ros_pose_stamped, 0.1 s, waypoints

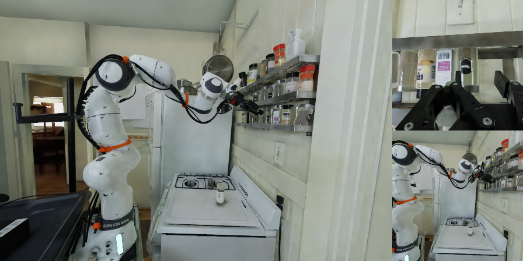R 649 -113 561, 75 -44 -50, 50 86 -1, 51. Camera 50 -588 506, 44 89 -8, 90 -44 5
pose: {position: {x: 0.6495, y: -0.1126, z: 0.5607}, orientation: {x: 0.223, y: 0.837, z: -0.133, w: 0.482}}
gripper: {position: 0.0511}

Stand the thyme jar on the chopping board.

pose: {position: {x: 0.6704, y: -0.1228, z: 0.5392}, orientation: {x: 0.222, y: 0.836, z: -0.127, w: 0.486}}
gripper: {position: 0.0519}
